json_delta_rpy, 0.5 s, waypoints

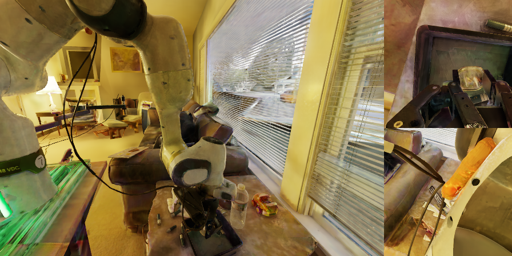R 513 -61 78, -3 1 -100, -25 97 1, 35. Camera 346 -469 579, 26 93 -27, 96 -26 2

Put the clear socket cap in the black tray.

{"arm": {"position": {"x": 15.1, "y": -2.7, "z": -43.0}, "rotation": {"roll": -0.1, "pitch": -1.5, "yaw": 1.0}, "grip": 0.00}}
